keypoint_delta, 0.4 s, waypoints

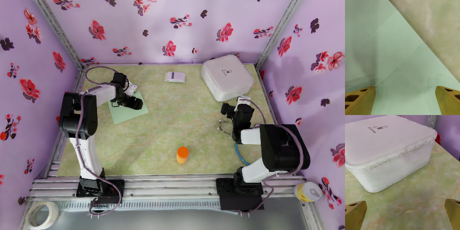R 337 760 494, 22 40 89, 97 0 -24, 93. L -215 823 542, 26 92 29, 92 -15 -35, 71. Camera 843, 0 87 50, 100 0 0

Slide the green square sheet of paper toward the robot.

L557509469502499487510508478
